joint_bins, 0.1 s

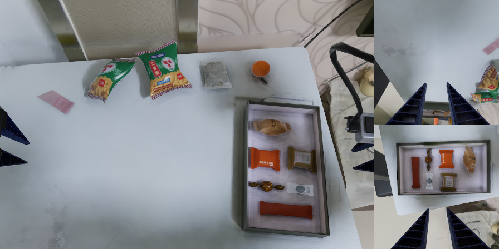R joints -51 -96 40 -108 -113 73 -144, 342 -298 154, 7 37 -93, 99 -17 0, 33. L joints -66 81 -49 -78 108 88 -16, 408 323 153, 0 -26 -97, 100 0 0, 38. Camera 155 34 768, 42 -4 -91, -8 -100 0

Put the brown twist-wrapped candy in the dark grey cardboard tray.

done
